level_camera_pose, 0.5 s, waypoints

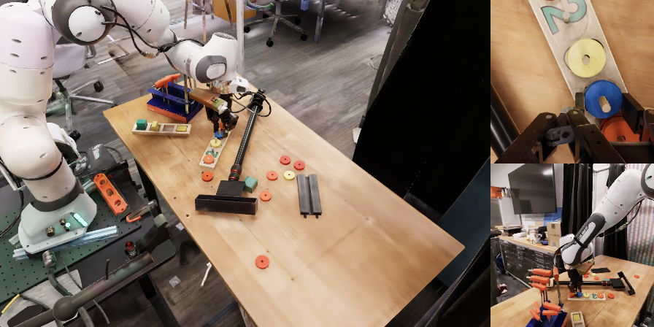R -88 831 935, -9 98 -19, -78 5 63, 35. Camera 862, 0 73 69, 100 0 0
R478708484491598481422505563035

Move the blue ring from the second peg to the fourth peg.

R477709486488598483422501562000
